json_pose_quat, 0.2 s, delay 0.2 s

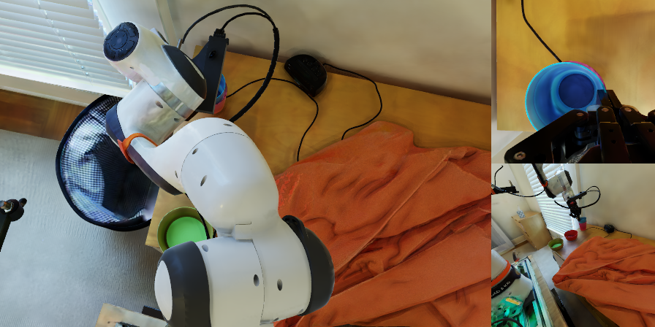R 572 218 114, 14 -30 -95, -99 -9 -12, 3. Camera 196 6 1338, 22 7 -97, 30 -95 0
{"arm": {"position": [0.572, 0.218, 0.114], "rotation": [0.062, 0.723, -0.670, 0.154], "gripper": 0.003}}

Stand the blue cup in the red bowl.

{"arm": {"position": [0.545, 0.215, 0.201], "rotation": [0.069, 0.678, -0.716, 0.152], "gripper": 0.000}}
